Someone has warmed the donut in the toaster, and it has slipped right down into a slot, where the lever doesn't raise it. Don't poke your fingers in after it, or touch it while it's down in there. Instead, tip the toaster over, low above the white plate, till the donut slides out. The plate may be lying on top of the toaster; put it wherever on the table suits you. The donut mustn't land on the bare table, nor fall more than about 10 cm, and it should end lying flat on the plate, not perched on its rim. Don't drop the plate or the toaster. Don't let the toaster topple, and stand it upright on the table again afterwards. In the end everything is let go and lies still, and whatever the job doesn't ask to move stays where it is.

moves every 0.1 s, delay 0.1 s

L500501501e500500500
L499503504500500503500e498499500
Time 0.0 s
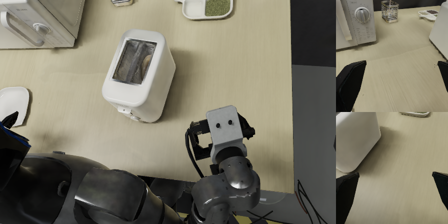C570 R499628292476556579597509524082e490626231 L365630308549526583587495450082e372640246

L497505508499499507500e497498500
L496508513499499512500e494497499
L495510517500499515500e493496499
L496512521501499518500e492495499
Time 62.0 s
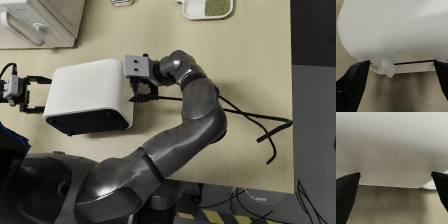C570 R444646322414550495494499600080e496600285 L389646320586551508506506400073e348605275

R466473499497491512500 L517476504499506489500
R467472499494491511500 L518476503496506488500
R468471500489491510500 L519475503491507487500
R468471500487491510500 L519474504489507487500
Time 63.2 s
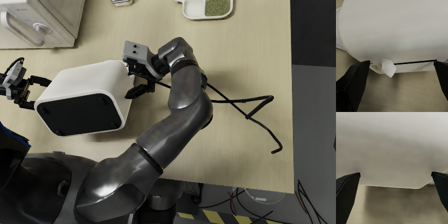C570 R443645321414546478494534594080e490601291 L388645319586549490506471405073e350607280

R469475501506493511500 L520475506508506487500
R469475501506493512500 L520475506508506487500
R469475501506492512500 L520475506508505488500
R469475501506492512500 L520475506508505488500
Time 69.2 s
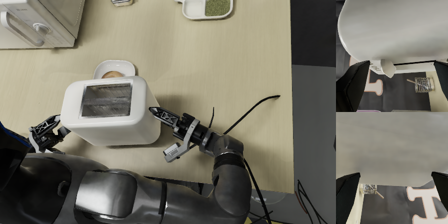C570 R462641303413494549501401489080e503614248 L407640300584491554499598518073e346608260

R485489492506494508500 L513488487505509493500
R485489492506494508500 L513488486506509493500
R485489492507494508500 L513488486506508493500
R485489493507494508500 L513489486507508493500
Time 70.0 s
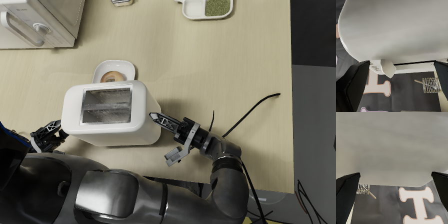C570 R463642301413490549501402480080e502616247 L407641298584486552499596527073e347612258

R485491493507494508500 L512490487506508494500
R485491492506494508500 L512490488506508494500
R486490493505494508500 L512489489504508494500
R485489494503493507500 L512488490503508494500
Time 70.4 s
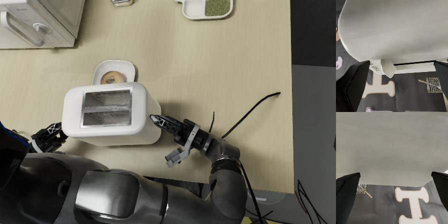C570 R463643300413487548501403476080e502617247 L408642297584484551499595531073e348613257

R485489495503493508500 L512488491502508494500
R485489495502494508500 L512488491502508494500
R485489495502494508500 L512488490502508494500
R485489495502494508500 L512488490502508494500
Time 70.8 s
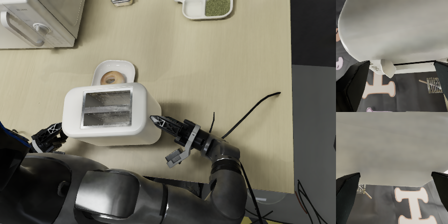C570 R463643300413487548501403476080e502617247 L408642297584484551499595531073e348613257

R485488495503494507500 L512488490502508494500
R485489495503494507500 L512488490502508494500
R485492495502494507500 L512491490502508494500
R485495496502494507500 L512494490502508494500
R485495496502494507500 L512494490501508494500
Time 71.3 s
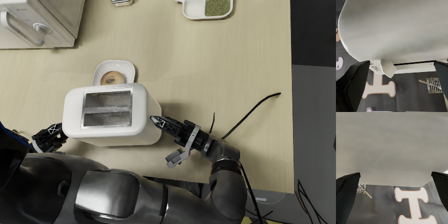C570 R463644300414487549500403476080e502618247 L408643297584484551499595532073e348614257

R485496495502493507500 L512495490501508494500
R485496495502493507500 L512495490502508494500
R485496495502494507500 L512494491502508494500
R485495495502494507500 L512494490501508494500
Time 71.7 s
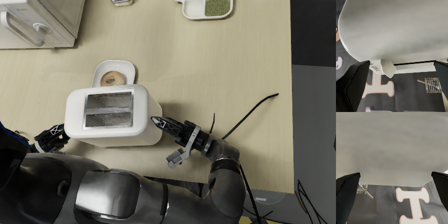C570 R463646300413488548500403476080e501619248 L408645297584484551499595531073e349616257

R484495496502494508500 L512494491502508494500
R484496496502494508500 L512494491502508494500
R484494496503494508500 L512493491502508494500
R485494495502493507500 L512492491501508494500
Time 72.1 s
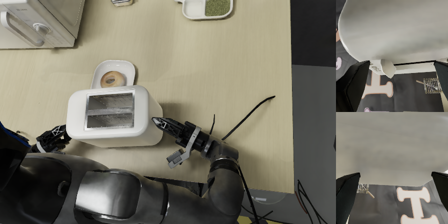C570 R463647300414487549501403476080e500620248 L408647296585484551499595531073e349617257

R485494495502493507500 L512492492501507494500
R485494496502494506500 L511493492501507495500
R485494496502494506500 L511493492501507495500
R485495496502495506500 L511493492501507495500
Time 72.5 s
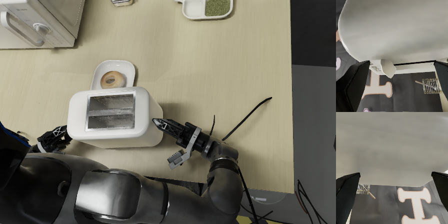C570 R463648300413488548501403476080e500621248 L408648296585484551499595531073e349618257

R485495496502495506500 L511493492501507495500
R486495497502495505500 L511494493501506495500
R486495497501495505500 L510494493500506496500
R487497496501495504500 L510496493500506497500
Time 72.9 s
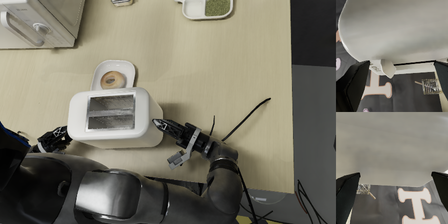C570 R463649299413488548500403476080e500621248 L408648296585484551499595531073e349618257

R487498497500495504500 L510496493499506497500
R487498496500495504500 L510496493499505497500
R487498496500496504500 L510496493500505497500
R487498497500496504500 L510496493500506497500
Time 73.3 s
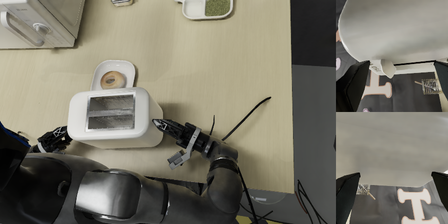C570 R463649299413488547500403476080e500621249 L407648296585484551499595531073e349618256

R488498497500496504500 L510496493500506497500
R487498496500496504500 L510496493500506497500
R487498496500496504500 L510496493500506497500
R487497496500496504500 L510496493500506497500
R488497496500496504500 L510496493500506497500
R487497496500496504500 L510496493500506497500
R490498498500496503500 L508497495500504498500
R493498499500497502500 L506499497500503499500
R498498501501499501500 L501500500500502500500
R502498503502501500500 L497500502500500501500
R503498503 L497501502
R507497502502502500500 L493500502501498501500
R510497502501503501500 L489499502501497500500
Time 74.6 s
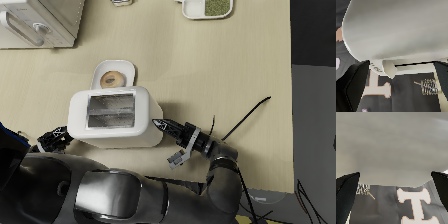C570 R463649299413488548500403476080e500621249 L407648296585484550500595530073e349618256

R512497502501504501500 L487500502501496500500
R512497502501504501500 L488500503501496500500
R512497501501505501500 L489499502501495500500
R511496501501506501500 L489499502501495500500
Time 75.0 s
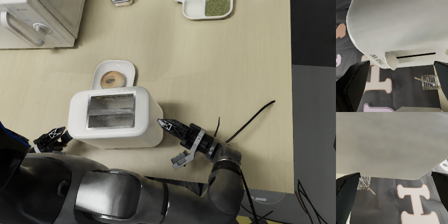C570 R467649299415487551501403476080e500621248 L404648295583483554500595530073e349617255

R510496501501506501500 L490498502501495500500
R509495502502505501500 L491498502501495500500
R508495502502504501500 L491499502501496500500
R508495502502504501500 L493498502501496499500
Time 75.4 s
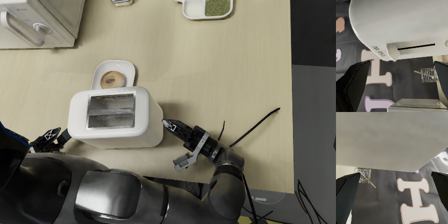C570 R469648299418486556500403476080e500620246 L401647295579482558499595530073e349616254

R507496502501504501500 L494499502
R506496501501503501500 L494500502500497500500
R506496501501503501500 L494499502500497500500
R506496501501503501500 L494500501500497500500
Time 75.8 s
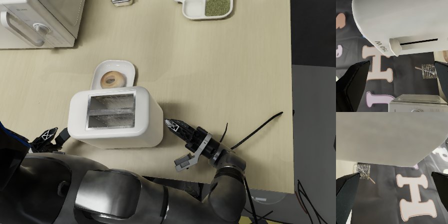C570 R471648299421485559501403476080e500620245 L399647295577481561499595530073e349615253

R506496501501504501500 L495499501501497500500
R506496501501504501500 L495499501501497500500
R505496501502504501500 L494499501501496500500
R505496502502503500500 L495498501500496499500
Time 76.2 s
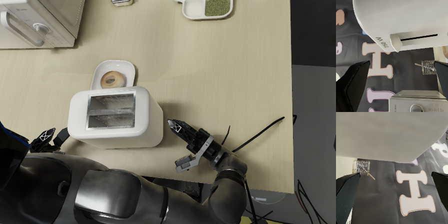C570 R473647298423484562501403476080e500620244 L398647294575481563499595531073e349615252

R505496502501503500500 L495498501500497499500
R505497501501503501500 L495498501501497499500
R506497501501504501500 L495499501501497500500
R506497501501504501500 L495499501500497500500
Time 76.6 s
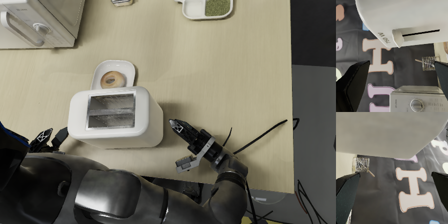C570 R474647298425483564501403476080e500619243 L396646294572479566499595531073e349615251

R504497501 L496500501
R502497502 L498499502e501501495
R501497502 L499499502e501501495
R502498501
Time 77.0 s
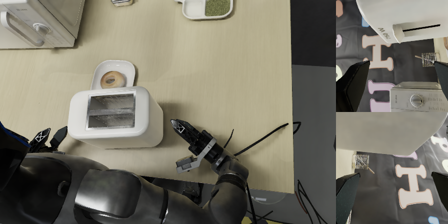C570 R475646298427483566501403476080e500619243 L395646295570479569499595530073e349615250

R502498501
R501499501
hold
hold
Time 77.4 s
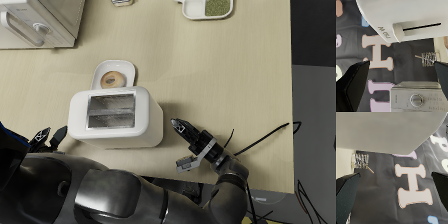C570 R475646299427482566501403475080e500619243 L395646295570480568498595530073e349615249

hold
hold
hold
hold
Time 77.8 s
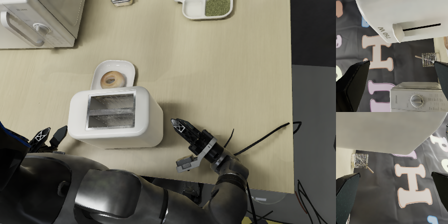C570 R475646299427482566501403475080e500619243 L395646295571479568498595530073e349615249

hold
hold
hold
hold
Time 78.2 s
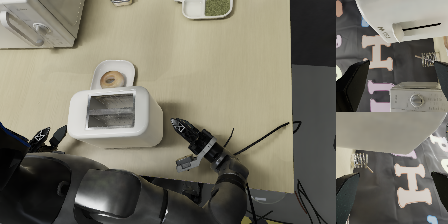C570 R475646299427482566501403475080e500619243 L395646295571479568498595531073e349615249

hold
hold
hold
hold
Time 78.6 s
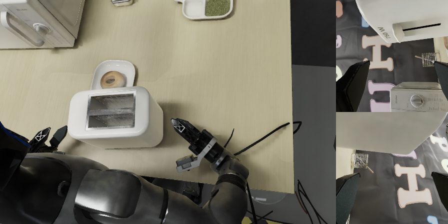C570 R475646299427482566501403475080e500619243 L395646295571480568498595530073e349615249

done
